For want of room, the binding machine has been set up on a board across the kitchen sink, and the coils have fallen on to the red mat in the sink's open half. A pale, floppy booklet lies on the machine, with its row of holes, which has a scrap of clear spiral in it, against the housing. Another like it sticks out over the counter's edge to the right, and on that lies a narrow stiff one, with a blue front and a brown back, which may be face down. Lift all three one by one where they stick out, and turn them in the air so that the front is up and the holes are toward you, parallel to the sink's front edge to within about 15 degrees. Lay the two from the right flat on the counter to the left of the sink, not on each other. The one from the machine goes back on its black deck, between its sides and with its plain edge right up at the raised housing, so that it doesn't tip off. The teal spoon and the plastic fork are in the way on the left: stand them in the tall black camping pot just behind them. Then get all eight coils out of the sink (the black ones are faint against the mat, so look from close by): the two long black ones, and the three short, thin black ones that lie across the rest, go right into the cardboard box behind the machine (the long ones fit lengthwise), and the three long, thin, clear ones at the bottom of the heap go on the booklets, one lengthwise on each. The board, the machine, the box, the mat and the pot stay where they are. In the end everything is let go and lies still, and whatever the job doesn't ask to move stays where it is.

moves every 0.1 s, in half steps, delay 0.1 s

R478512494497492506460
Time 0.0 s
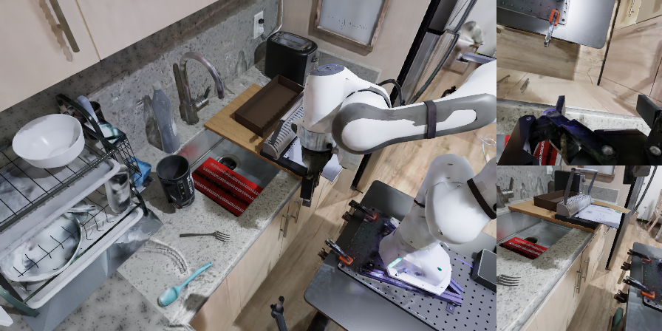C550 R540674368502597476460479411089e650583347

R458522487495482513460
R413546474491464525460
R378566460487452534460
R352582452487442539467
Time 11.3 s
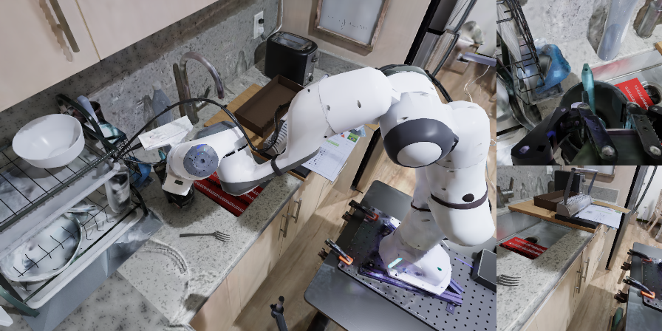C550 R437679407459568561583500556035e575595362

R548454431486528505500
R557476417473554512500
R560498406460572516500
R556524407454584518500
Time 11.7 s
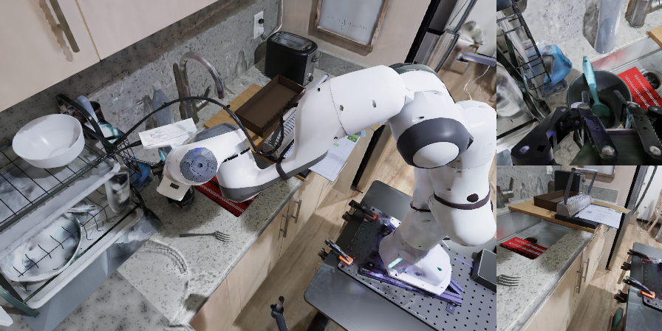C550 R441674399463570561590510543035e578593359

R547538413453590519500
R535552423453594519500
R525562427453594519500
R515574434454596518500
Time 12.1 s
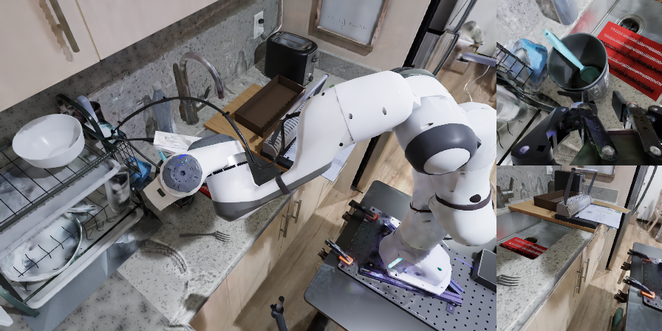C550 R449679386480580556596527496035e577593356

R509582437454596518500
R505586441453596517500
R502588443453596514500
R499588449453596514500
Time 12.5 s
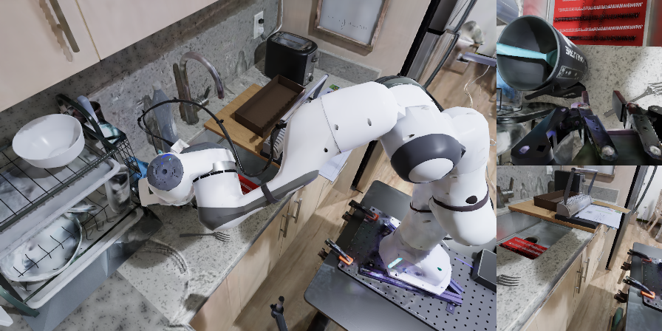C550 R452691378493590542578531445035e572598355

R496590455451596512500
R492590459453594511500
R484590460451592512500
R480582464457582513500
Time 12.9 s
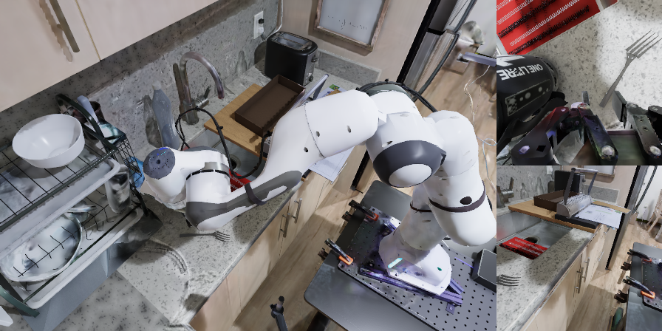C550 R453705373502597523538520410035e567602356

R480572467461572511500
R484554468469554507500
R487540468474540505500
R493522471480522502500
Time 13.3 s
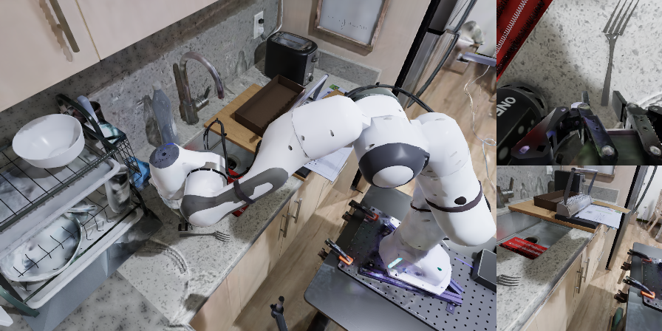C550 R451715372501600508503508400035e563606359

R494510473484512501500
R497504476487504501500
R497502476489502500500
R498502477489500500500
